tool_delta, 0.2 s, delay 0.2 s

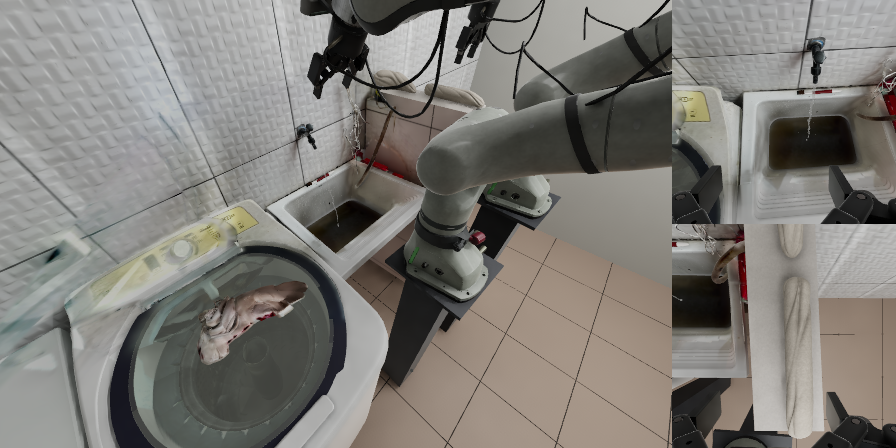R 440 241 1041, -9 99 10, 71 -1 70, 88. L -20 211 684, -30 88 38, 76 -2 64, 88. Camera 700, -3 70 71, 100 4 0

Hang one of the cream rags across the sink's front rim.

R489505505501490498500
